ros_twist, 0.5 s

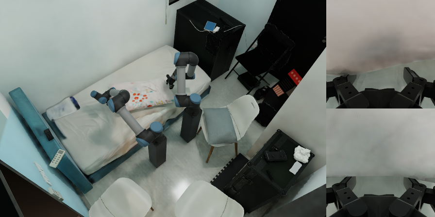R 493 -322 459, 9 53 -85, 94 -32 -10, 85. L 736 323 466, -17 -50 -85, -96 28 3, 85. Camera -857 917 2775, 42 -36 -83, -65 -76 1

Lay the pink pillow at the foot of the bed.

right_twist: {linear: {x: 0.000, y: 0.001, z: 0.061}, angular: {x: 0.00, y: 0.00, z: 0.00}}
right_gripper: {position: 0.085}
left_twist: {linear: {x: 0.001, y: 0.000, z: 0.062}, angular: {x: 0.00, y: 0.00, z: 0.00}}
left_gripper: {position: 0.085}
